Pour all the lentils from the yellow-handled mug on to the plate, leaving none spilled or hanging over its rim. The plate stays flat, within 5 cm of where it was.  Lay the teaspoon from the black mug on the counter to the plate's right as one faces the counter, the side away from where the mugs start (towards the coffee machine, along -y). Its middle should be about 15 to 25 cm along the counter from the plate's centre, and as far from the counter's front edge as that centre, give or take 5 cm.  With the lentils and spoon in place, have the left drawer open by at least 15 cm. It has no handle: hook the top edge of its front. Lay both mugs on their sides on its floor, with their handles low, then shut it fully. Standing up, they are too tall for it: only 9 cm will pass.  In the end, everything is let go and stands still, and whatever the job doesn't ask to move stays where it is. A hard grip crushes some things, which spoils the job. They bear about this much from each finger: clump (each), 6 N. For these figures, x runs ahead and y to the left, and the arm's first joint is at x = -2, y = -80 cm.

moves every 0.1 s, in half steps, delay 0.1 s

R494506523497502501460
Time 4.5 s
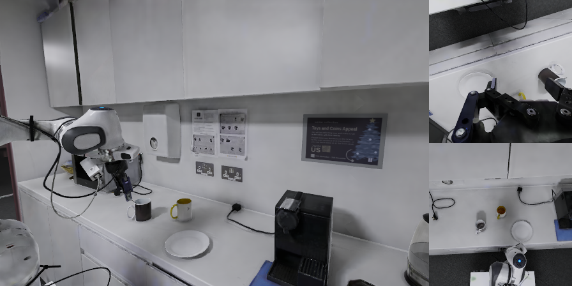C508 R408578446504597526433483573088e320525345

R490512547493502502460
R480524595489504502460
R472532636486506504461
R467536666481508506470
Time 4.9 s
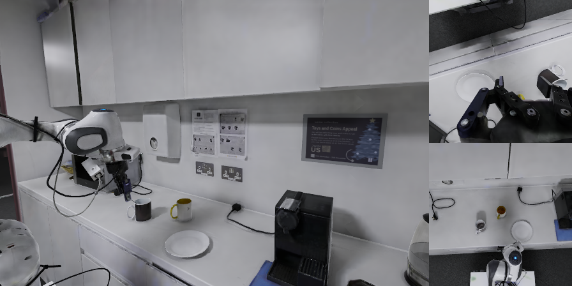C508 R407580450504597523434485573065e321523347

R465540683480510508480
R463542690480510510490
R459544693480512510500
R453546693480514510500
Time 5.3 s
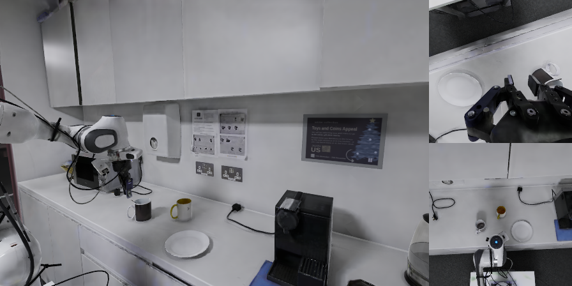C508 R399587475504599513437493577035e333512365

R449546692482514509500
R452542682485516507500
R458540672485516506500
R471530640490516503500
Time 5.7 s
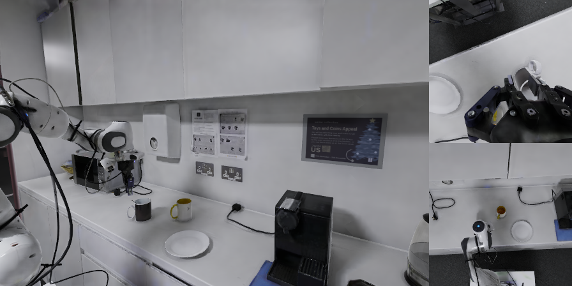C508 R390595501501600504442497581035e345507387

R481522612493514502500
R494508572496510501500
R501498540496506501500
R506490521
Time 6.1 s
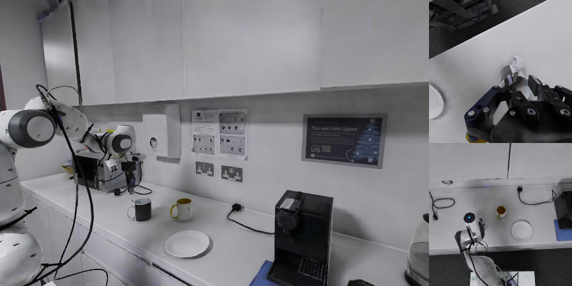C508 R386600516499600501446499584035e354508401

R504486508
R503486503
R502488501
R502492501
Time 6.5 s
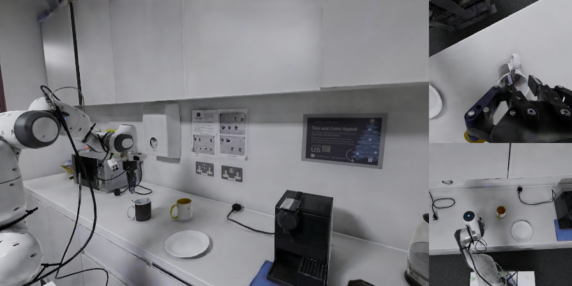C508 R386600517499600501447499585035e355509403

hold
hold
hold
hold
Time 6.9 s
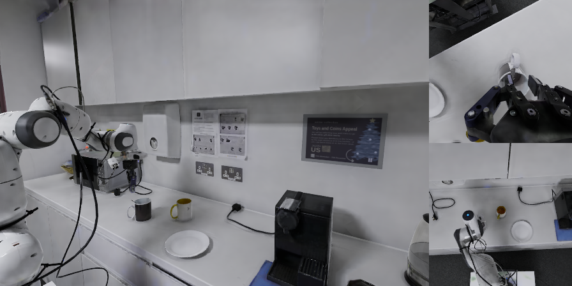C508 R386599518500600500448500585035e355509403

hold
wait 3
R501516498501496498500
R501532496501492498500
R500556494502486501500
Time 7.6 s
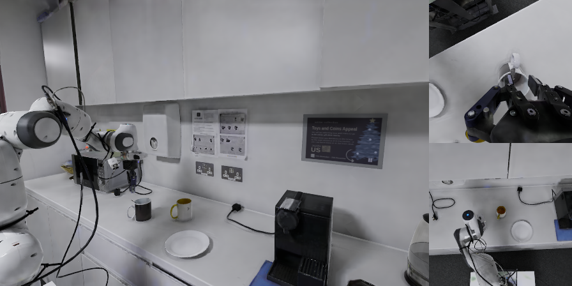C508 R386599518500600499447501585035e356509404

R503574492502482501500
R504574493504482499500
R504566493504484499500
R504554495504488499500
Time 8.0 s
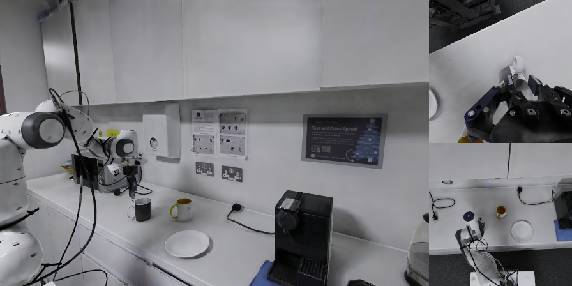C508 R386608517499600498443501582035e357509406

R504544495505492498500
R503530497505494498500
R503520497505494498500
R503510497504496499465
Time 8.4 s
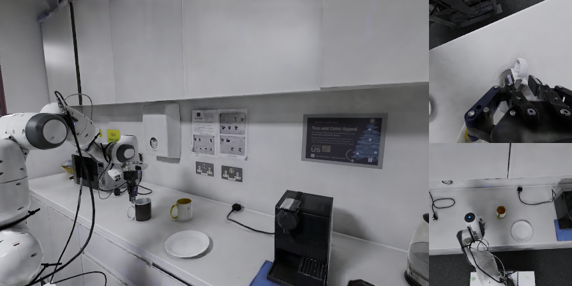C508 R386613517499600497441502581035e358510407

R503508499504496499465
R503508499506496500469
R503508499506496500479
R503506497504496499488
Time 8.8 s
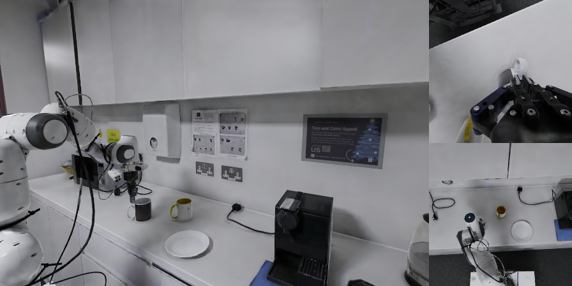C508 R386614517500600498441501580012e358510407

R503504492503498499489
R496482488502498501489
R489460483
R484432480
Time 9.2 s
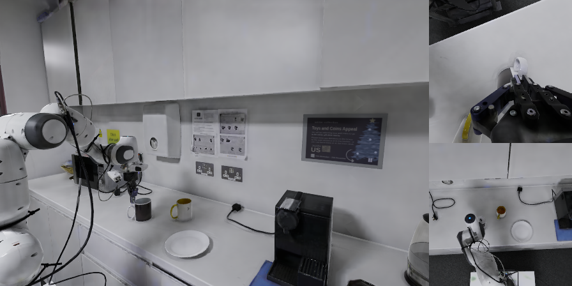C508 R387614517500600500439500579011e357510406

R478406478
R475374475
R472350476
R485360476497506501490
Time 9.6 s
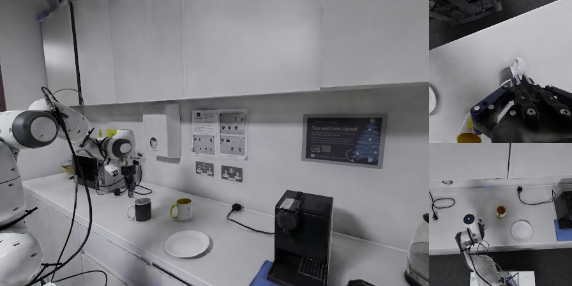C508 R385603515501600501439500579011e354508401

R500378475495512502490
R531428464489526501490
R557466458485538499490
R595500446480554495490
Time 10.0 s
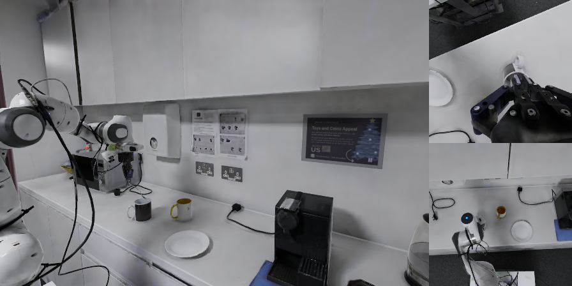C508 R386588510503600499443502582011e350507396

R624516435475564492490
R643526426472572488490
R650532425471576486490
R652532427472576482490
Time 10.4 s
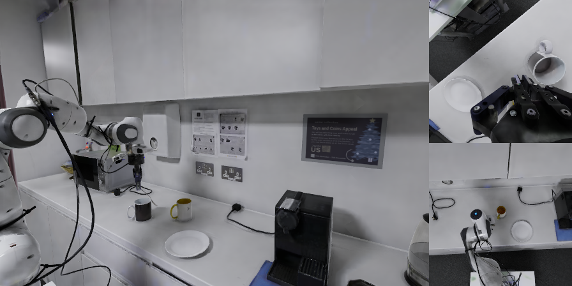C508 R404591499505599488470513595011e353508397

R651530429473578480490
R650528431472578476490
R652528432474576472490
R654528432474576470490
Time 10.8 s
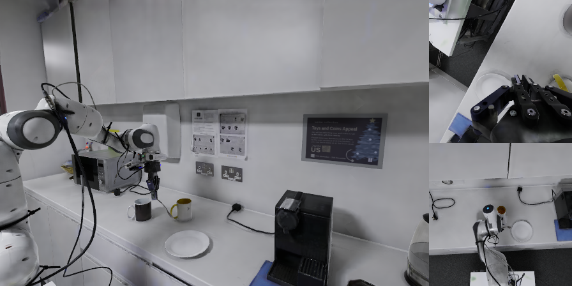C508 R427598486509596474508526596011e361509402

R654528432475576468490
R656528433476576466490
R659528432476576464490
R659530432477574463490
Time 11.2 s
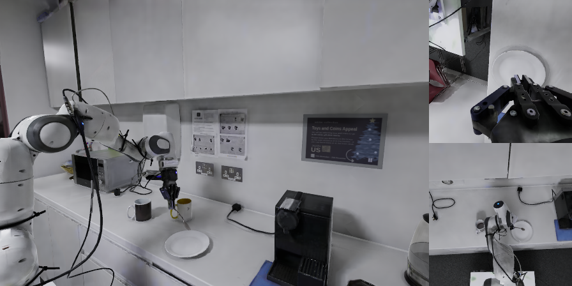C508 R450604473513591460545531584011e370512408

R661530432476572458490
R660530434477570456490
R660530434478570452490
R659530436479568451490
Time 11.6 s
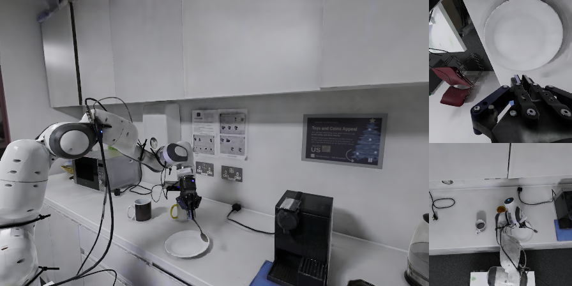C508 R473610460515583447576525560011e382518415

R657530437479566451490
R638534448481556456490
R620536457482550460490
R587558475486536472490
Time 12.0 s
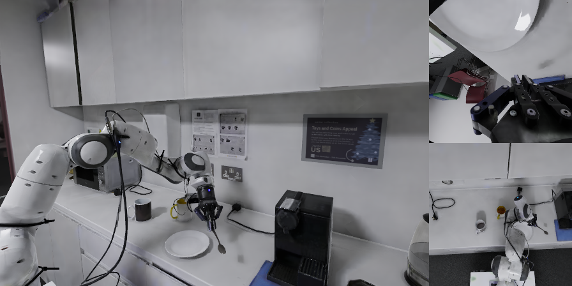C508 R494616449516575436594510534011e393528422

R561578489488528479490
R535586502492518487490
R525588507495512490490
R522570510496506492490
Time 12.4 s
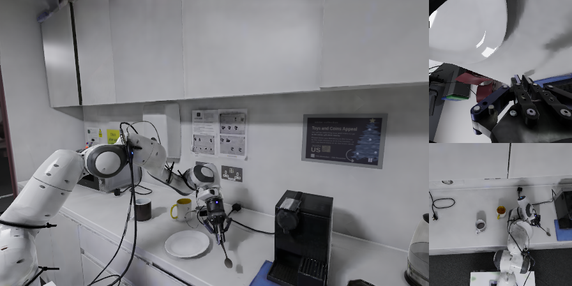C508 R500628445513571431597503522011e400537427

R520550509498504493490
R520524509498504493490
R520506509498504493490
R518500508500504494490
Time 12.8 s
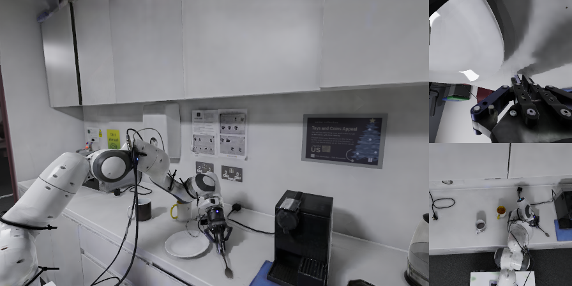C508 R501637445513570430598503522011e402541429

R516500508500504494490
R516500508500504494490
R514500507500504494490
R513500506499504496490
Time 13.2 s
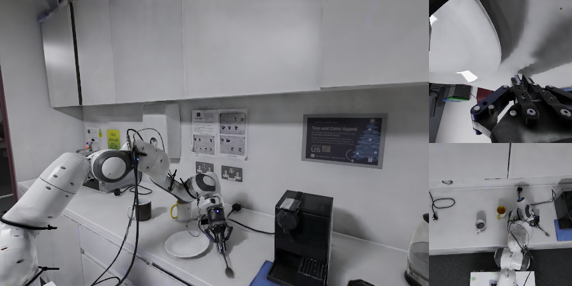C508 R502637446514570430598502521011e403541429

R509500503
R506500500
hold
R497498497
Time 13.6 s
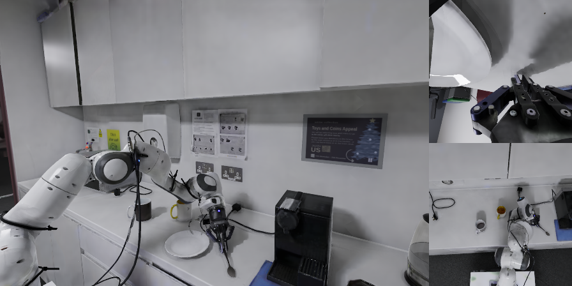C508 R504637447515570430598500520011e403543430

R495498496
R494498498
R496498499
R496498501
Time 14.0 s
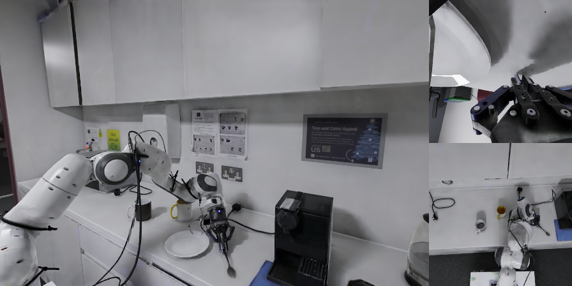C508 R504637446514570430598500520011e404543430

R496498501
hold
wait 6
R498498499500500500520
R498496499500500500520
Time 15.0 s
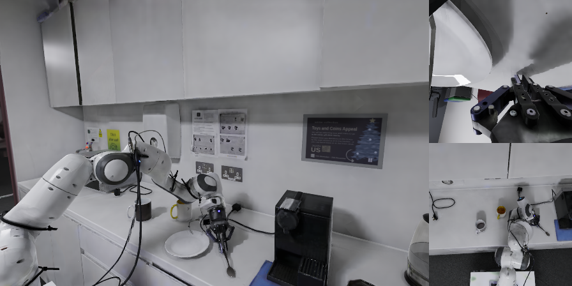C508 R503637447514569429598501520011e404543430

R498498499500500500519
R500498500500500500510
R499474504
R497450508
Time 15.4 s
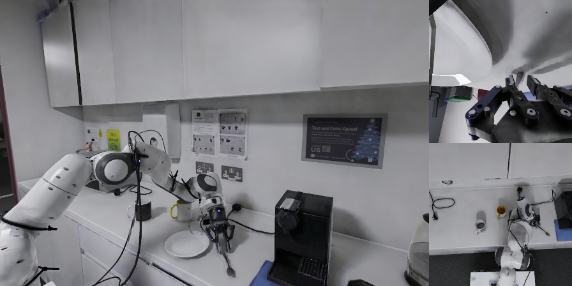C508 R503637446514569429598501520031e403543430

R485428518502496501540
R473414524503490503540
R440434532507478511540
R410460535509468516540
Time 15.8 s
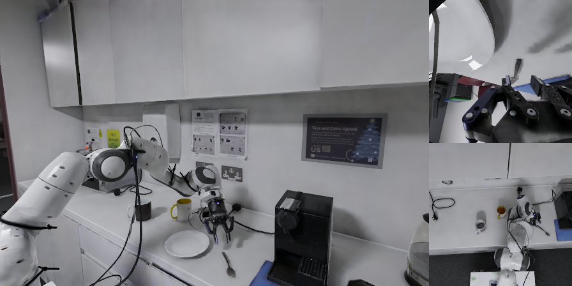C508 R502627449515571431598500520048e401539429

R369490536513456523535
R342510537516446527526
R323518535520438528517
R312520531521434531508
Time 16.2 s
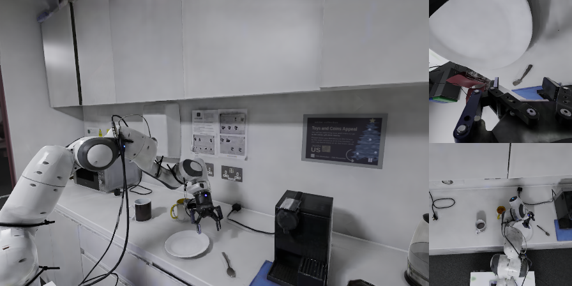C508 R487624458520576438592507539085e391528424

R307520527521430531500
R306520525519426532500
R311518522513420530500
R315518521507416528500
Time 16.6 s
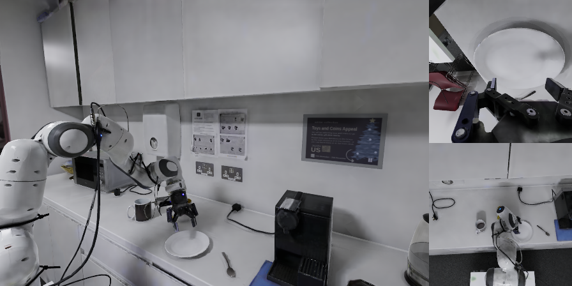C508 R461626466528583453571515569089e376516414

R327518519500414523500
R339516519495412520500
R356514519492410516500
R371512517488408511500
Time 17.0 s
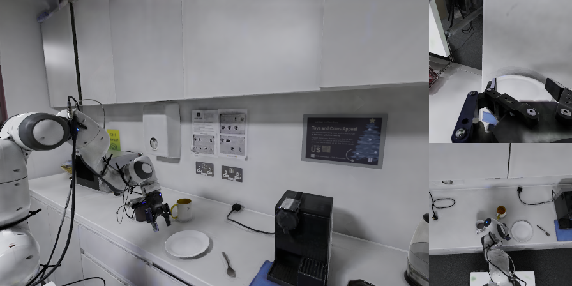C508 R435628472537586465533523591089e363510404

R383510515487408508500
R387508516485408507500
R389508517485408506500
R390506519485408506500
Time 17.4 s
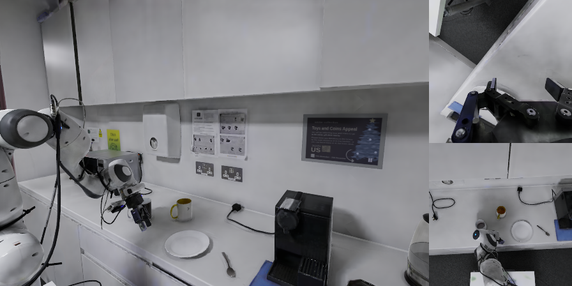C508 R419630475545586475495531595089e355508398

R389506521485406506500
R389506521484406505500
R389504521484406505500
R387504523484408505500
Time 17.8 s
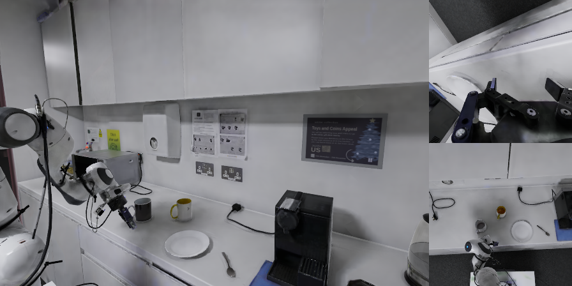C508 R400631480552585491448540576089e348507391

R386504524484408505500
R386504524484408505500
R383504528484408503500
R381506531485408501500
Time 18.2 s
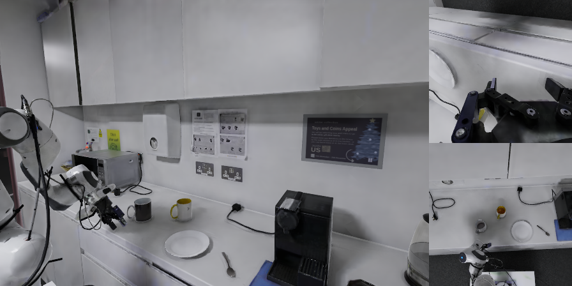C508 R383633484551586506420545541089e345507385

R373506537487408495500
R366506541489408490500
R355508548494410481500
R347510553496412473500
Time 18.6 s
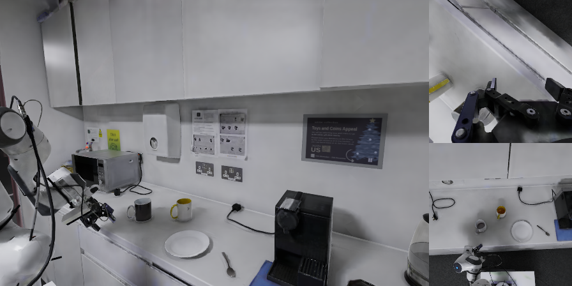C508 R364633490549584523414551498089e344507384

R338516559502418465500
R330520571507424462500
R330524577512432460500
R330530584514436458500
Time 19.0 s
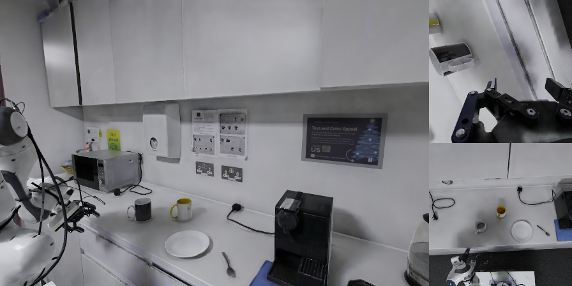C508 R342633497551572547436569465089e341508388

R351558576512448466500
R371588568509458474500
R408626553503472484500
R435654541498482493500
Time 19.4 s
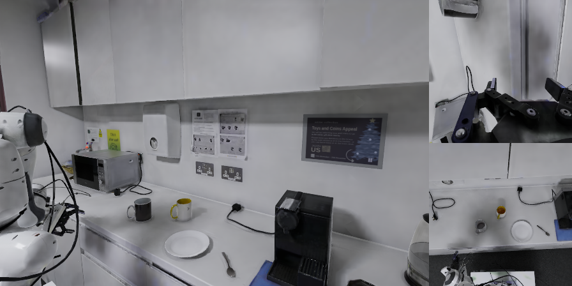C508 R322636507549554568466584458089e341511406

R459650528494492500500
R476634519492498504500
R485594512492502504500
R490560509
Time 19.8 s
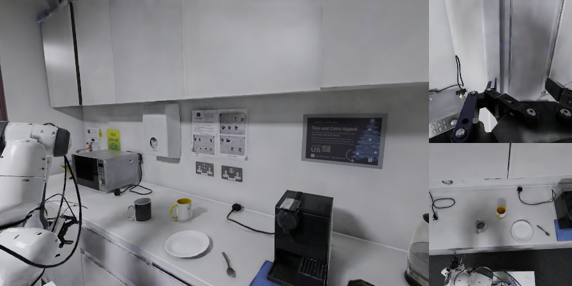C508 R317653510547553571471585456089e343519427

R490534505
R490520503
R494518500
R496518499
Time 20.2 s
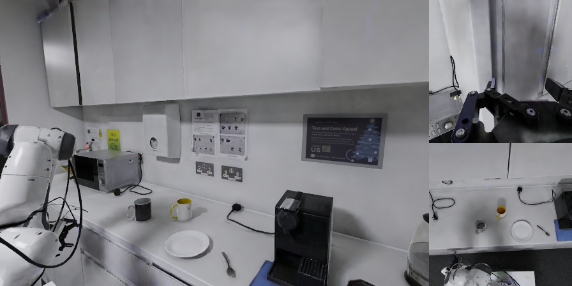C508 R316657511547554570470584455089e343522432

R497518497
R497516497
R498512499
R498506499
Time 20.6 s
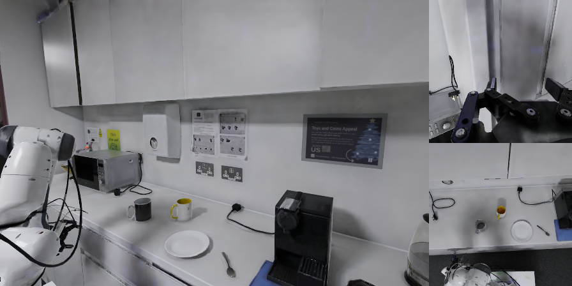C508 R316658511547554570470584455089e342523433

hold
hold
hold
hold
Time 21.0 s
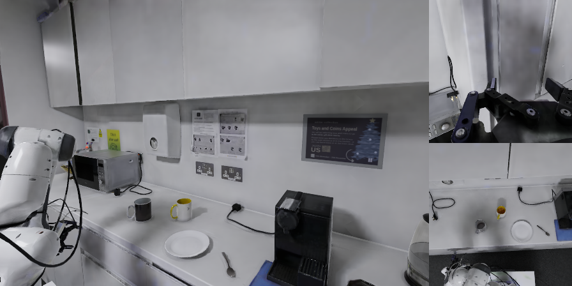C508 R316659511547555569470584454089e342523434

hold
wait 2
R513508517
R525518532
R534530548
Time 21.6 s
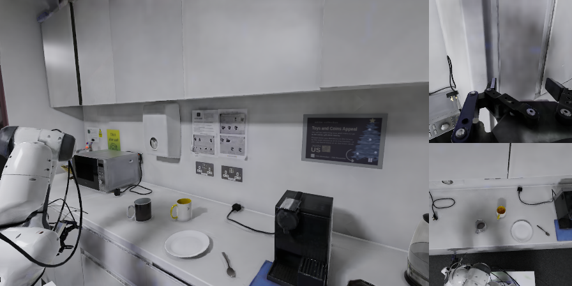C508 R316659512547555570470584454089e343524434

R537540553
R531542546
R522542539
R516534533
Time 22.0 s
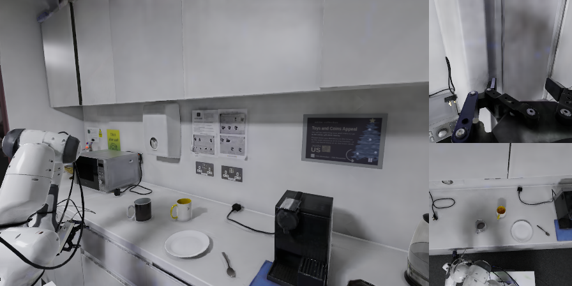C508 R321663518546555570470584454089e344526438

R515530530
R508530520
R504532512
R500536506
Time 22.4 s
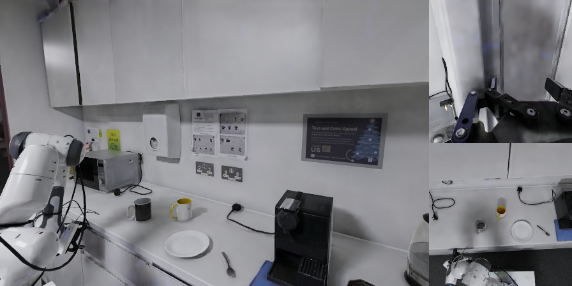C508 R323667522547555569470584454088e345529441

R499540504
R501542504
R499548502
R492550491
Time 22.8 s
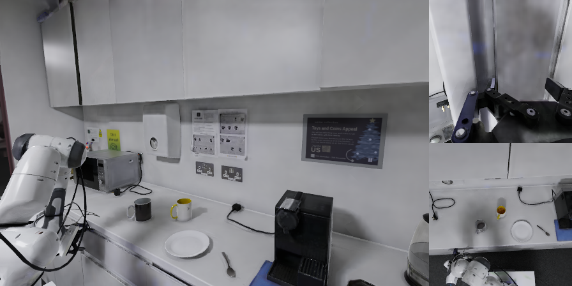C508 R323669522546555570470584455089e345531443

R484552478
R475550462
R465550448
R452550429495500502500
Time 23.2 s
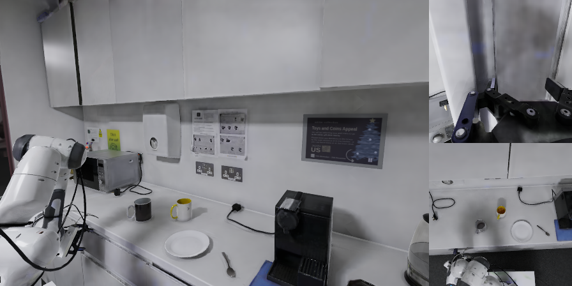C508 R323669522547552571471586457089e344532444

R441550412492500504500
R425550386490500503500
R411550364488498504500
R401550350488498504500
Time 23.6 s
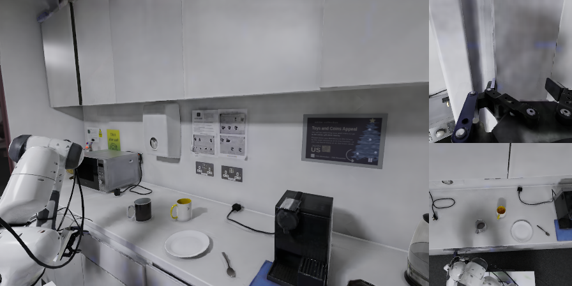C508 R319669516549550572472587459089e341532444

R397550344487498506500
R397550344487496506500
R400550347487496506500
R403550351485496506500
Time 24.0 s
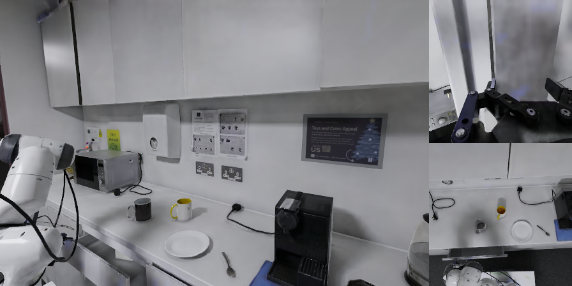C508 R308669500549549572472587460089e334532441

R406550356485498506500
R419550373485498506500
R431550392485498506500
R451550422486500504500
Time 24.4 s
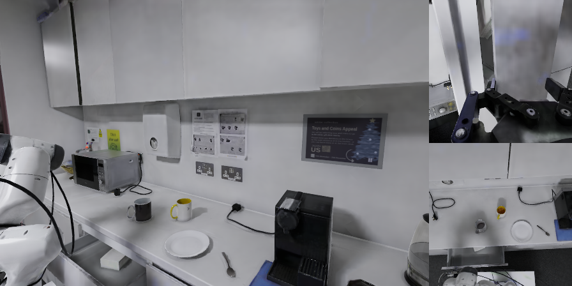C508 R298669484548550573471587460089e327532438

R468550447486500504500
R479550463486500504500
R485550470486502504500
R484550471486502504500
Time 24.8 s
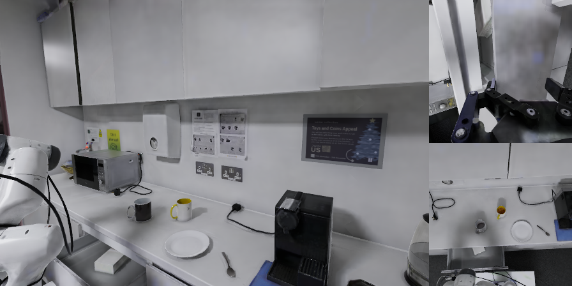C508 R295669480547550573472587459089e324532437

R484550471486502504500
R484550471486502504500
R484550471486502504500
R484526471486502504500
R484502471486502504500
R484470471486502504500
R486440474487500502500
R491394478489498501500
R503356486
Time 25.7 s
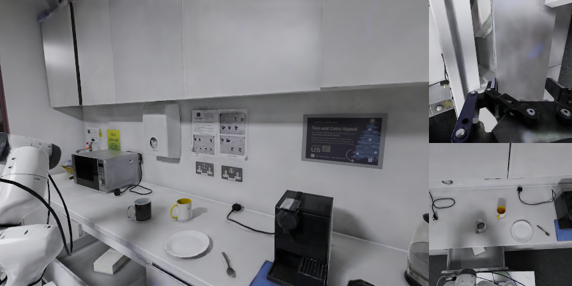C508 R292667477546555570468584456089e326529434

R518338502494498498460
R532334517494498500460
R546360552484498509460
R557384581477498518461
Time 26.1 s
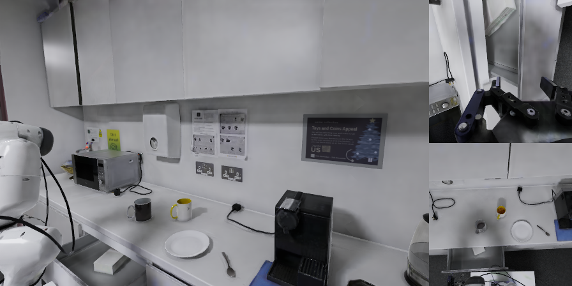C508 R288649479544562565463579450070e333516417

R568404616465500528470
R572418637457500534480
R580426644453502539490
R577434640452502541500
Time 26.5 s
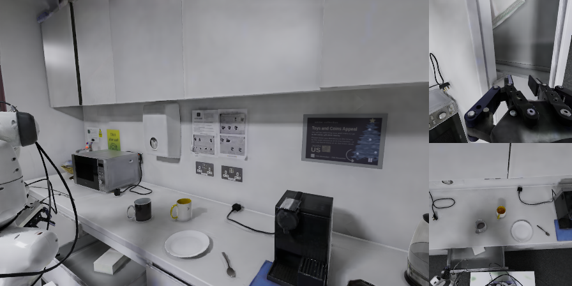C508 R296635496532579551450561438036e338509398

R554458595465500528500
R567464576468500525500
R583470560468500525500
R614466550471502522500
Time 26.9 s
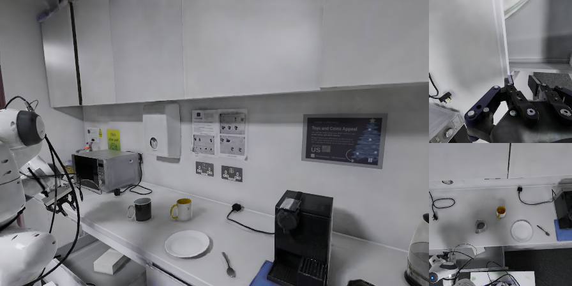C508 R308624514518591536439539431035e343508399

R644462543476504519500
R661466517482506511500
R663466492487508506500
R663464475490508503500
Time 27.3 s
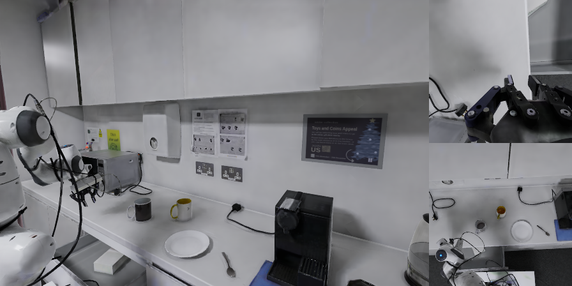C508 R327618524509595530433528431035e346508400

R660464464490508503500
R661466456490508503500
R662470454492508504500
R661474456494508504500
